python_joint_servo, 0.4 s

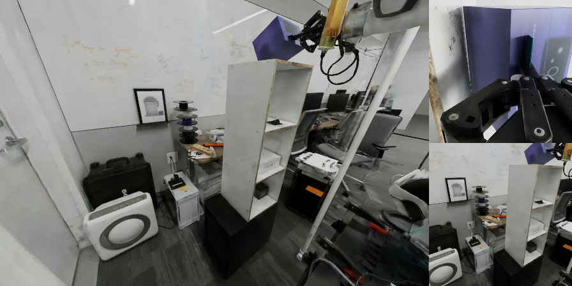R joints -30 -26 13 -134 130 151 -38, 599 -124 388, 100 9 -3, 3 -2 100, 3. Camera 169 519 216, 78 -48 -40, -52 -85 2
arm.servo_j([-0.524, -0.446, 0.235, -2.337, 2.265, 2.627, -0.666])
arm.gripper.move(0.003)

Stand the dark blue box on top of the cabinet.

arm.servo_j([-0.542, -0.419, 0.243, -2.390, 2.339, 2.592, -0.784])
arm.gripper.move(0.000)
